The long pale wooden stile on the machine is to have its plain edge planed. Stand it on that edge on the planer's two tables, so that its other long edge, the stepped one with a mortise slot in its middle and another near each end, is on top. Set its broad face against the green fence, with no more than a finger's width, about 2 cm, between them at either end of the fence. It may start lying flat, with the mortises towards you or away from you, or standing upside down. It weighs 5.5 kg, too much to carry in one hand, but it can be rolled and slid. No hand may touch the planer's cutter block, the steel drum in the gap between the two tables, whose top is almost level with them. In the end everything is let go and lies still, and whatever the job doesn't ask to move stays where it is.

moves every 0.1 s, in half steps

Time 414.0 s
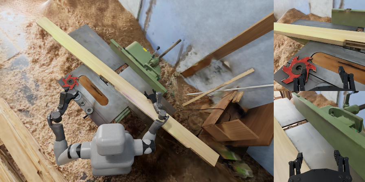C566 R573791375468527591595504532072e566817254 L411790365522526594597501477073e408810233

R498498500502498498500e506498497
R490492503505494489500e526496494
R480486506510488477500e551490485
R464482505513480469500e574480479
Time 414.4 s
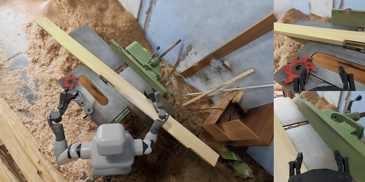C566 R570788376466525591592491538072e573815252 L411790365522526594597501477073e408810233

R448484503517474464500e594470475
R431490496517468462500e604458472
R417504488515464464500e610444474
R405514477513462471500e610432478
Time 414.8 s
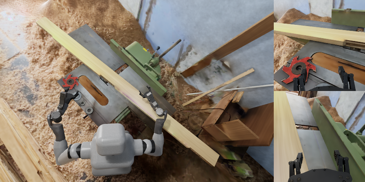C566 R556784375451522585577464553072e594806248 L411790365522526594597501477073e408810233

R402530463510460477500e605422480
R405540453504462484500e595414489
R417548447499466488500e582414496
R429548446497470492500e567418504
